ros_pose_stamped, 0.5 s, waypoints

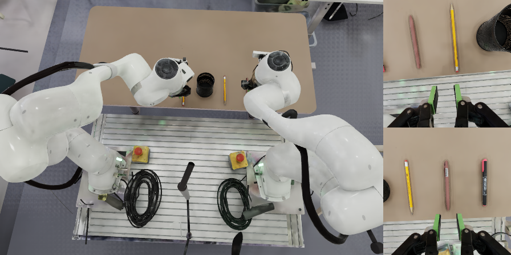R 310 -271 123, 22 -1 -98, -1 -100 1, 26. L 265 70 124, 21 -1 -98, 0 -100 1, 27. Camera -207 -19 1116, 31 1 -95, 4 -100 0
right_pose: {position: {x: 0.3104, y: -0.2711, z: 0.1231}, orientation: {x: 0.994, y: -0.002, z: 0.108, w: 0.005}}
right_gripper: {position: 0.0261}
left_pose: {position: {x: 0.2653, y: 0.0705, z: 0.1243}, orientation: {x: 0.995, y: -0.001, z: 0.105, w: 0.004}}
left_gripper: {position: 0.0268}

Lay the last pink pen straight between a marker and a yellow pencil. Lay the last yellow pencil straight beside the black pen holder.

right_pose: {position: {x: 0.3110, y: -0.2710, z: 0.1198}, orientation: {x: 0.995, y: 0.002, z: 0.105, w: 0.000}}
right_gripper: {position: 0.0270}
left_pose: {position: {x: 0.2674, y: 0.0713, z: 0.1215}, orientation: {x: 0.995, y: -0.004, z: 0.103, w: 0.003}}
left_gripper: {position: 0.0270}
